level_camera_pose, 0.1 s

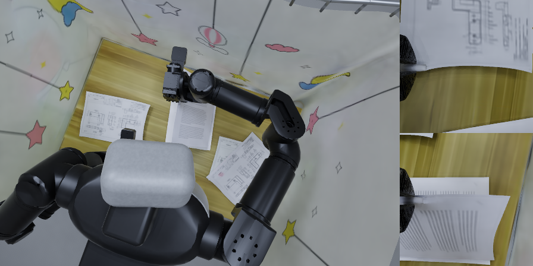R -78 946 199, 0 100 0, 99 0 -14, 9. L -267 1089 23, 7 93 35, 98 1 -20, 9. Camera 1125, 0 100 7, 100 0 0
R480737300500600500599500486009 L433772256507593535598501480009

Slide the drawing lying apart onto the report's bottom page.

R480737300501600500599499486000 L434772256512593534593501464000
